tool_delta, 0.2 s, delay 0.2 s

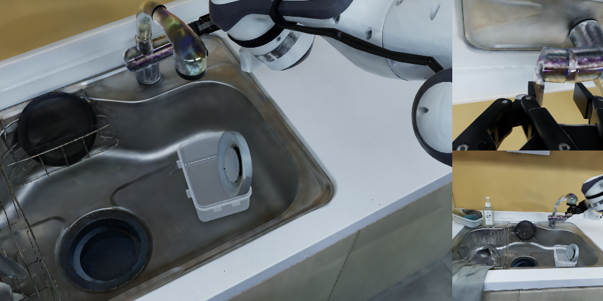R -62 761 854, -64 65 41, -67 -22 -70, 46. Camera 1153, 0 81 59, 100 0 0

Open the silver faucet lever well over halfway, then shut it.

R507553483500501502499
